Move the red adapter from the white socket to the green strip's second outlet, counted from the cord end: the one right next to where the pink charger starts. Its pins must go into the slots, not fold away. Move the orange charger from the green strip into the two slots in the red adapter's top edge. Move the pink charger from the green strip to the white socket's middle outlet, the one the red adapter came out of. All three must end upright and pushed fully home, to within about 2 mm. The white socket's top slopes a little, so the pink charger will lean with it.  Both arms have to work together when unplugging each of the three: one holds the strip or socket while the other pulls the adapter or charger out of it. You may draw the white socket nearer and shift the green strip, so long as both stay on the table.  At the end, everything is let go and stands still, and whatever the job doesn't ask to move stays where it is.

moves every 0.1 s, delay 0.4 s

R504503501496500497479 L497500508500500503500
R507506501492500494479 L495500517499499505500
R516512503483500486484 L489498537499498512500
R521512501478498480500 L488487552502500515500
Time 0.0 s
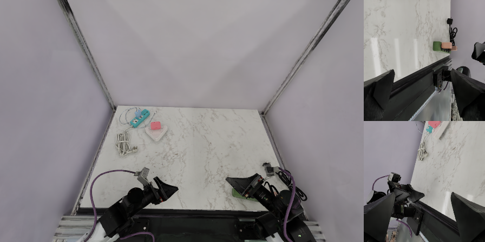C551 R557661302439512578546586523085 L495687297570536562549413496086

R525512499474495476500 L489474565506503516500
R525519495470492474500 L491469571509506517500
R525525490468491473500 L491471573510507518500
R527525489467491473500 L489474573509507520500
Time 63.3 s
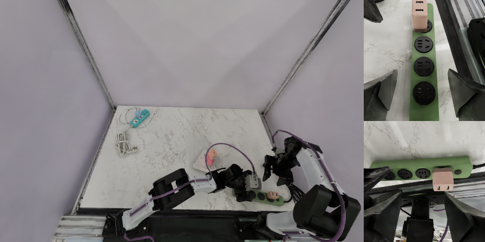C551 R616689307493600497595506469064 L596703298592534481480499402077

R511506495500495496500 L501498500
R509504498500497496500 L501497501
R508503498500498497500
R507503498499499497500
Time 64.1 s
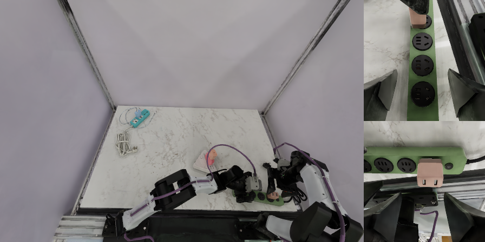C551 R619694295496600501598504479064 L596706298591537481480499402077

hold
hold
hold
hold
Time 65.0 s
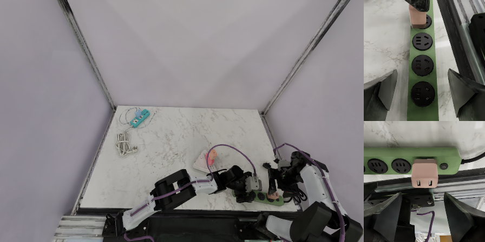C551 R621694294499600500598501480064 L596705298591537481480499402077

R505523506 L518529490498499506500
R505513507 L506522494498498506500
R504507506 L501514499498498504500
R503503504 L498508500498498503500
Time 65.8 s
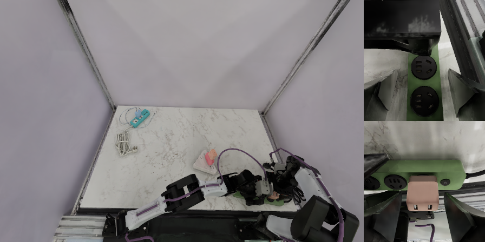C551 R622704294500600501598500480064 L609711295591537480479501402077

L499505499
L498505499
L499504499
L499502499
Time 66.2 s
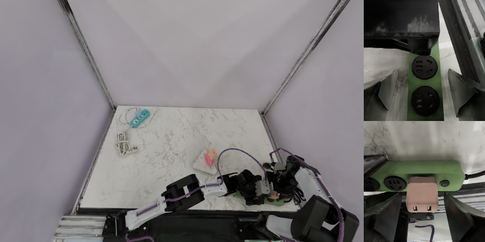C551 R622705294500600501598500480064 L609711296591537481479501402077

hold
hold
hold
R500500500499500499460 L500501499500500500460
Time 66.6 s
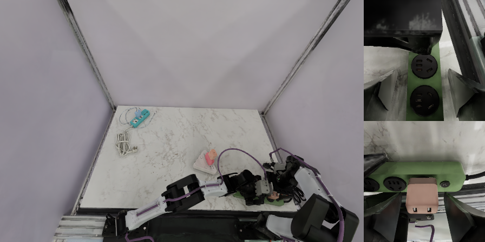C551 R622705294500600500598500480064 L609712295591538481480499402077

R500500500500500499460 L500501499500500500460
R500500500500500500460 L500501499500500500460
R500500500500500500460 L500501501501500500460
R499500500500500500460 L500500501501500500460
R499500500500500500460 L500501501501500500460
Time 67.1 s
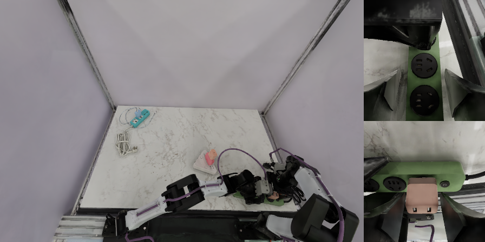C551 R622705294500600500598500480053 L609712295591538481480499402066

L496510500500499503490
L493520499499499506490
L493519499499500505490
L493519499499500505490
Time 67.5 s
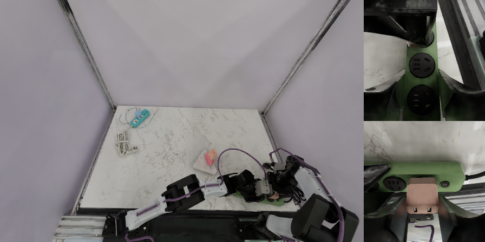C551 R622705294500600500598500480041 L609712295590538481479499402045

L493519499499500505490
L493519499499500505490
L493519499499500505490
L493519499499500505490
L493518499499500505490
L493518499499500505490
L493518499499500505490
L493517499499500505490
R500497499 L493517499499500505490
R500494499 L494517499499500505490
R500490499 L494517499499500505490
R501487501 L494517498499500505490
R500484501 L494517499499500505490
R500481501 L494517499499500505490
R500477501 L494517499499500505490
R500474501 L493517499499500505490
R500476501 L493517499499499506490
R499478500 L492518499498499506490
R498481499 L491520498498499507490
R498482500 L491520498498499507490
R498482500 L491521498498499508490
R498482500 L490521498498499508490
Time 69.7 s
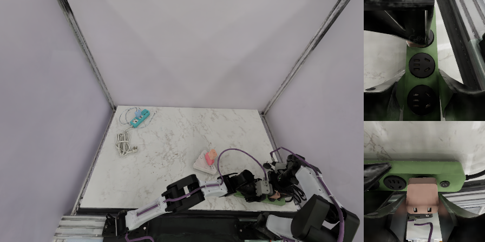C551 R623703294501600500598499480041 L610711295591536481479500402045

R498484499 L490522498498499508490
R497489498 L489524498497499509490
R498497499 L492516498498500507490
R499507499 L492514497498500506490
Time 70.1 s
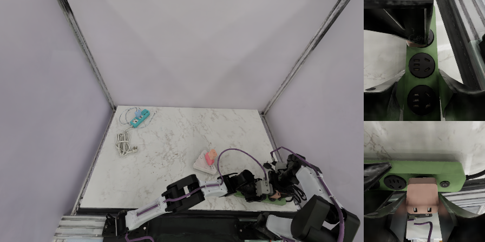C551 R623702294502600500598498480041 L610710295592535481479501402045

R500509502 L492514497498500506490
R500509503 L492514497498500506490
R500508502 L492514497498500506490
R500506502 L492515497498500506490
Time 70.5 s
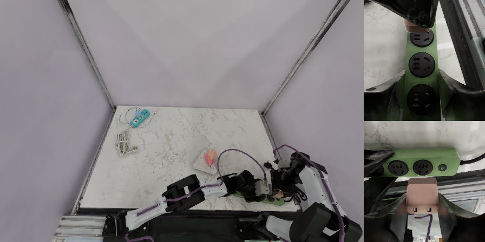C551 R622696294502600501598498480041 L610713295591537482480500402045

R500504501 L492515497498500506490
R500503501 L492515497498500506490
L492515497498500506490
L492515497498500506490
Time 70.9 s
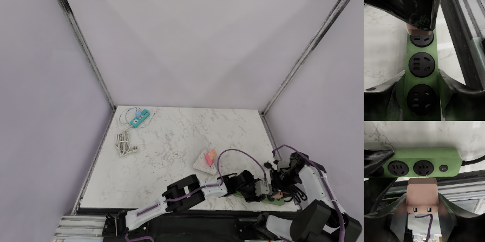C551 R622697294501600499598499480041 L610712295591537482480500402045

L492515497498500506490
L492515497498500506490
L492515497498500506490
L495505498498501504490
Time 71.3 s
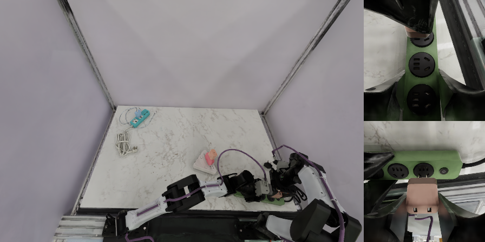C551 R622698294501600500598499480041 L610712295591537482480500402045

L498496498499501501490
L500489499500501499490
L503483500501501497490
L502484500
L502484500
L502484500
L502484500
L502484500
L502484500
L502485500
L502485500
L502485500
L502486500
L502486500500500498533
L502486500500500498533
L503486500500500498531
L507480502502500494500
L507480503502500493500
L507480503502500493500
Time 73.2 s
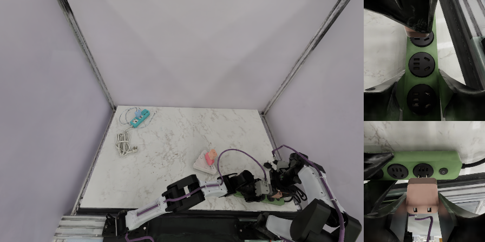C551 R622698294501600500598499480041 L609713295590539481480499402060

L507481502501500494500
L507481502501500494500
L507481503501500494500
L499478504502500495500
L490476504501500497500
L470474507501500500500
L453475508500500503500
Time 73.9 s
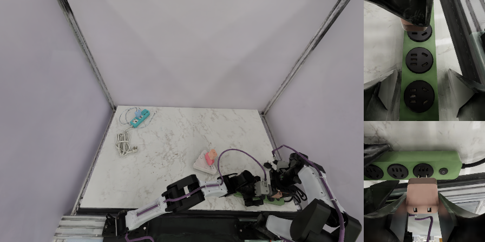C551 R622698294501600500598499480041 L608714295590540481480498402077

R493497502 L437477513500500504500
R486495505502500500490 L429479519500501503500
R469494509 L425482519500501503500
R454493511 L424485517501502504500
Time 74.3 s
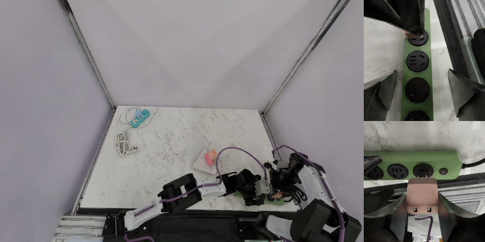C551 R622698294501600500598499480041 L604706294590539481480499402077

R442493511502503500490 L425491517500501504460
R438494508501505500490 L425496517499499506460
R445497506501508500490 L428506524498494508460
R452500505500509500490 L431515529497489510477
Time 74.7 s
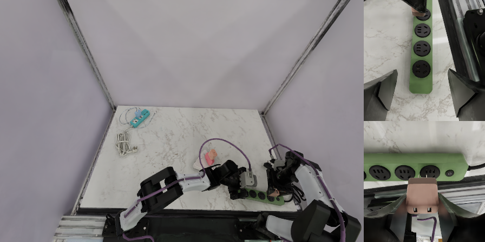C551 R618698296501600501599499483041 L583695301590541484483499401077

R467502504501510499490 L438524533495485511481
R477504505500509499490 L442530536494482511492
R489503505501507499490 L444533540494478512500
R495502504501505499490 L444533543494476512500
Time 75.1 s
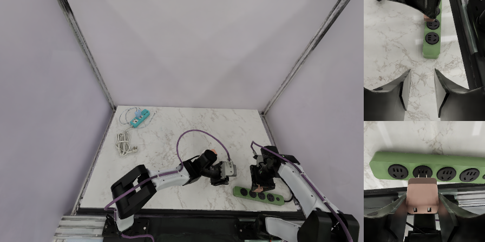C551 R599697300501600502599499487041 L561686310591541492490502401029

R499500504502503499490 L448530540494476511500
R500500503 L452527536494478510500
R500499502 L463526525493483509500
R500499502 L471526516493487508500
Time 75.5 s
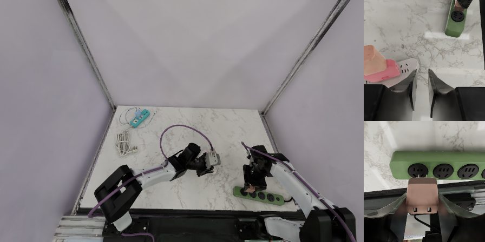C551 R591698301501600500598499482041 L545687323589545508508502400016

L481525506493492506500
L487524500493495505500
R502499501 L490522497493496505500
R502499501 L492521497493497504500
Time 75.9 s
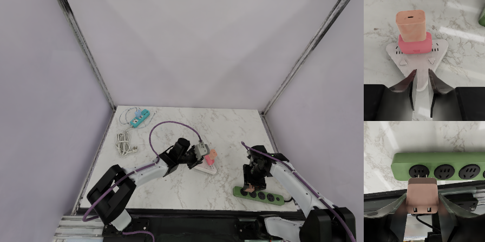C551 R591698301501600500598500480041 L534689334584549525527504404016

L492520497493497504500
L492520496493498504500
L493519497494498504500
L494517497495499504500
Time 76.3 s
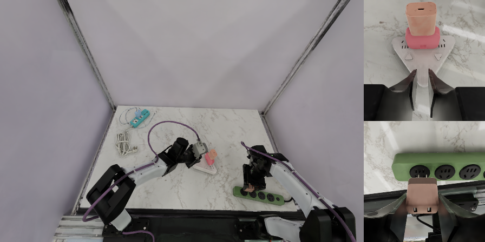C551 R591698301501600501598499480041 L531690337581550529532504405016

L497513498496499503500
L499511499497500502500
L499509499
L500505500
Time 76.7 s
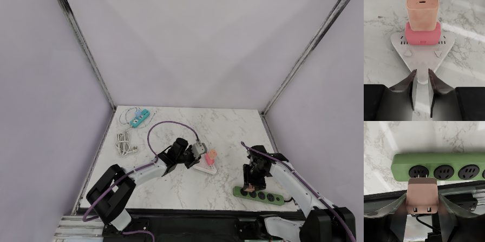C551 R591698301502600501598499480041 L530692336580552529533501406016

hold
L501498500
L501498500
L501498500
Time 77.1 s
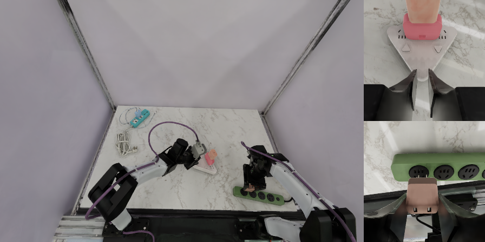C551 R591698301502600501598499480041 L529695336579555528534499406016

L501498500
L501498500
L501498500
L501498500
L501498500
L501498500
R497502500 L501498500
R495504500 L501498500
R493505501 L501498501
R494506500 L501498500
R496508499 L501498500
R498507498 L501498500
R498506498 L501498500
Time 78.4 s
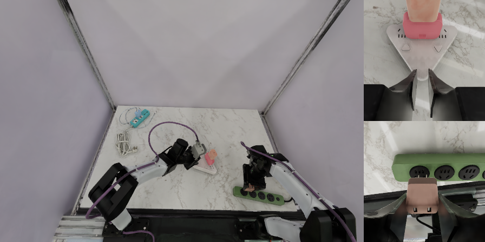C551 R591698302502600502598499481041 L529695336578556528534499406016

R498505498
R498505498
R499505498
R499504498
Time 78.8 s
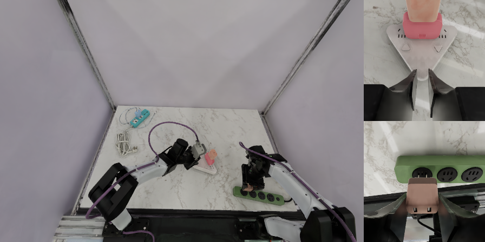C551 R590699302501600503598499481041 L529695336578556527534499406016

R499504498
R499503498
R500502499
hold
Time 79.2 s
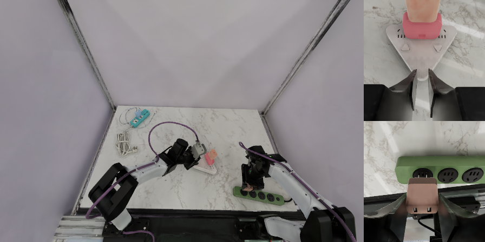C551 R590699302501600503598499481041 L529695335579555527534499406016

hold
hold
hold
R500501500
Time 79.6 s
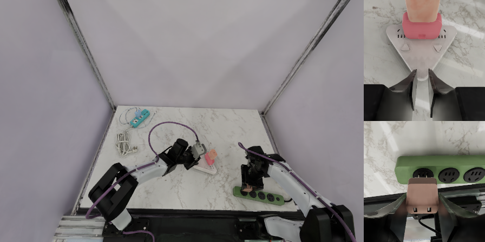C551 R589700302502600502598499480041 L529695335579555527534499406016

R501503500
R500507500
R500510500
R500508500
R500504501
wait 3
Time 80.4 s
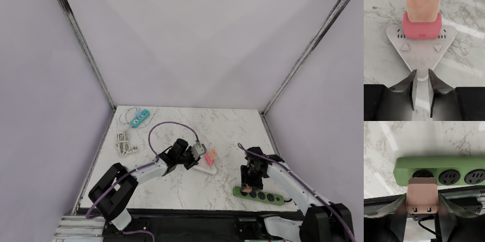C551 R589702301502600501598499480041 L529695335579555527534499406016

hold
R501506499
R501512498499500500490
R501514495497500500490
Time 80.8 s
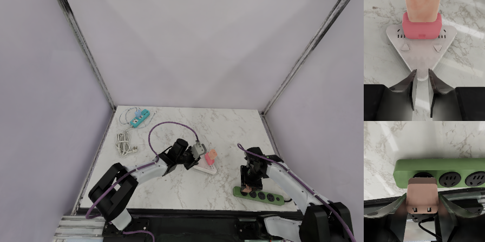C551 R589703301502600501598499480041 L529695335579555527534499406016

R501515492496500499490
R500509497498500500490
R499503501500500500490
hold
hold
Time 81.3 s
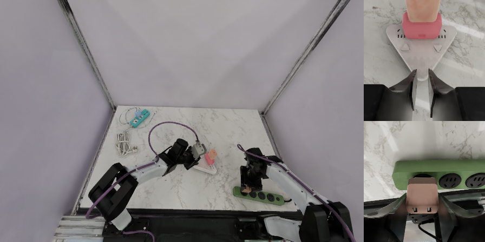C551 R590704301502600502598499480041 L529695335579555527534499406016

hold
hold
R499501501500500500523
R499501501500500500523
R500501501500500500522
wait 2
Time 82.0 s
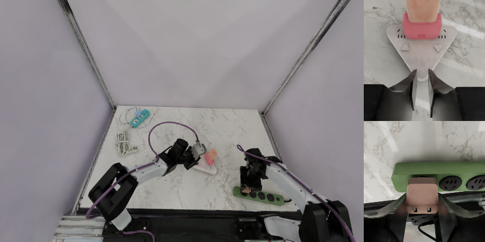C551 R590705301502600501598498480041 L529695336579555527534499406016

hold
hold
R500491499
R500482499
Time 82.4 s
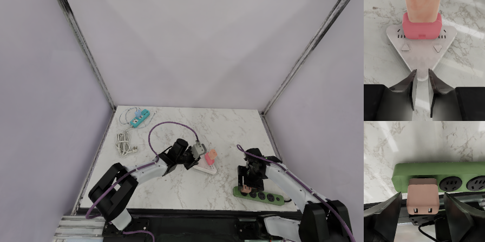C551 R590705302502600502598498480063 L529695336579555527534499406016

R499466499
R499452500
R496452507502503501521
R495461508500506502521
R490469520497513503516
R484473532495519504500
R479473544495525505500
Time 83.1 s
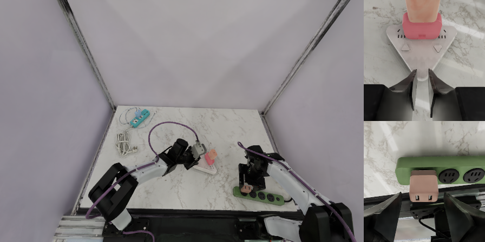C551 R589698303502600502598499480066 L529695336579555527534499406016

R475472548496529506500
R472475543495532507500
R469478538494534508500
R466485530493537508500
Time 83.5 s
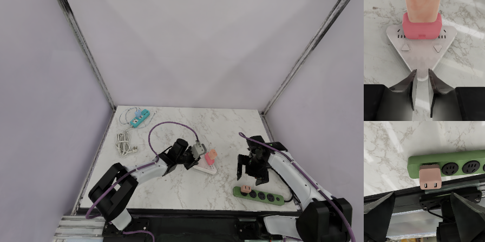C551 R588690308502600501596498472084 L529695336579555527534499406016

R464489525492539509500
R462491522493541509500
R461492523493542509500
R458491523494539508500
